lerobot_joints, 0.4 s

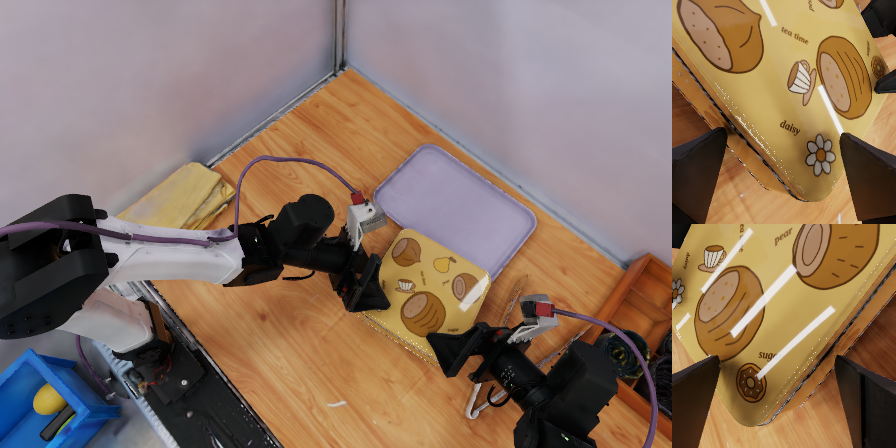R joints 16 107 62 4 -48 3, 376 -60 95, 26 86 -44, 68 -49 -54, 86. L joints -20 90 38 24 26 -24, 348 89 104, 60 -68 -42, -42 -72 55, 86. Camera 156 2 764, 31 30 -90, 71 -71 0
{"right_j1.pos": 16.3, "right_j2.pos": 107.3, "right_j3.pos": 62.2, "right_j4.pos": 3.7, "right_j5.pos": -48.1, "right_j6.pos": 3.3, "right_grip.pos": 100, "left_j1.pos": -19.9, "left_j2.pos": 89.8, "left_j3.pos": 38.4, "left_j4.pos": 23.9, "left_j5.pos": 26.1, "left_j6.pos": -24.3, "left_grip.pos": 100}

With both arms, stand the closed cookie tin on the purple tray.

{"right_j1.pos": 18.3, "right_j2.pos": 105.2, "right_j3.pos": 63.0, "right_j4.pos": 3.7, "right_j5.pos": -50.8, "right_j6.pos": 3.6, "right_grip.pos": 100, "left_j1.pos": -20.8, "left_j2.pos": 88.0, "left_j3.pos": 40.8, "left_j4.pos": 23.2, "left_j5.pos": 28.6, "left_j6.pos": -25.0, "left_grip.pos": 100}
